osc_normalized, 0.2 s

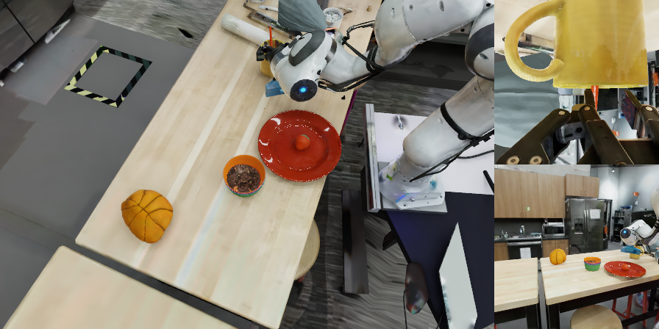R 467 -353 117, 25 -88 -41, 96 26 1, 34. Camera 481 494 904, 4 -45 -89, -100 -7 -1

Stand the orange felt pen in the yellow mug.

[-0.012, 0.039, 0.129, 0.183, 0.058, -0.006, -0.70]
